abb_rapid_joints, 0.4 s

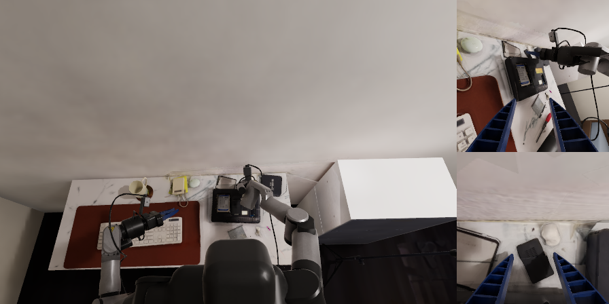R joints -59 -24 71 -55 -34 45 -29, 536 -113 28, 53 1 -85, 3 -100 0, 56. L joints 7 41 15 -94 -71 -73 -63, 342 245 214, 44 -81 -38, -31 -53 79, 46. Camera 53 -17 1366, 46 0 -89, -3 -100 -2
T_ROB_R: MoveAbsJ [-59.2,-24.5,71.0,-55.1,-33.6,45.3,-28.7], vmax, fine, tool0;
T_ROB_R: g_MoveTo 55.9;
T_ROB_L: MoveAbsJ [6.6,41.4,14.5,-94.2,-71.4,-72.5,-62.5], vmax, fine, tool0;
T_ROB_L: g_MoveTo 46.0;

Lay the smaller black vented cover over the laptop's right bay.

T_ROB_R: MoveAbsJ [-59.1,-23.4,71.4,-52.9,-33.6,43.9,-28.8], vmax, fine, tool0;
T_ROB_R: g_MoveTo 56.2;
T_ROB_L: g_MoveTo 45.0;
